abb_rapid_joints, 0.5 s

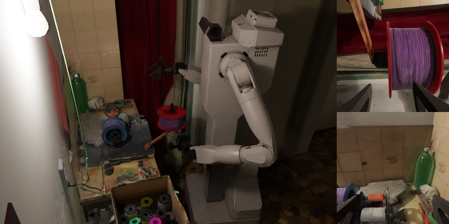R joints 26 -7 -14 142 -14 -31 6, 451 -288 421, 100 5 -5, 5 -100 -1, 89. L joints -22 40 -30 -106 92 28 28, 299 44 119, 36 -93 -4, -5 -6 100, 50. Camera 495 1589 1370, -7 -82 -56, -100 9 0
T_ROB_R: MoveAbsJ [25.7,-7.0,-14.1,141.9,-14.1,-30.6,5.5], vmax, fine, tool0;
T_ROB_R: g_MoveTo 89.4;
T_ROB_L: MoveAbsJ [-21.7,40.1,-29.9,-105.8,91.7,28.4,28.1], vmax, fine, tool0;
T_ROB_L: g_MoveTo 49.7;

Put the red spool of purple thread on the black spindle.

Stop;
